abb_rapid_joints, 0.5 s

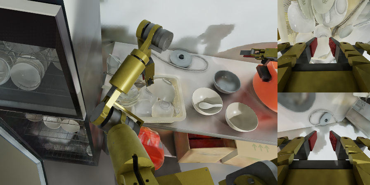R joints -68 83 -103 116 25 -82 34, 640 -308 262, 69 43 -58, -7 84 54, 35. L joints -143 -86 134 -79 -43 102 -149, 579 235 196, 12 -19 -97, 98 20 8, 32. Camera 38 465 939, 53 -20 -82, -20 -97 10
T_ROB_R: MoveAbsJ [-67.5,83.5,-103.0,116.4,24.8,-82.5,33.6], vmax, fine, tool0;
T_ROB_R: g_MoveTo 34.6;
T_ROB_L: MoveAbsJ [-143.1,-85.6,133.8,-78.8,-42.7,101.7,-148.5], vmax, fine, tool0;
T_ROB_L: g_MoveTo 32.3;

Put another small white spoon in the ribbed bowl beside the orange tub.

T_ROB_R: g_MoveTo 35.5;
T_ROB_L: MoveAbsJ [-139.6,-86.5,132.4,-74.2,-35.2,99.6,-146.3], vmax, fine, tool0;
T_ROB_L: g_MoveTo 32.8;
